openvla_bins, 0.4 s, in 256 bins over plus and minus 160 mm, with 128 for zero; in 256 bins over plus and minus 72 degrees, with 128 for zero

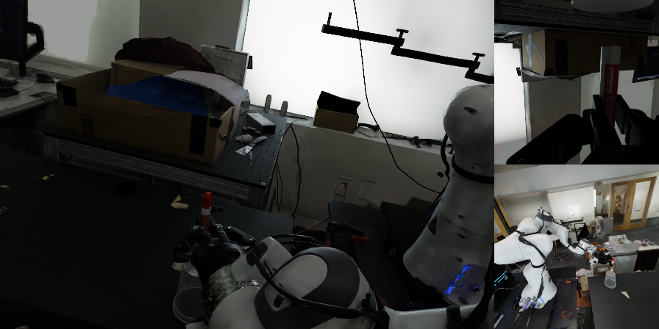R -75 108 582, -33 -34 88, -93 -1 -36, 17. Camera 566, 16 -89 -44

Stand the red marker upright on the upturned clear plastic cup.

126 137 132 129 128 129 0
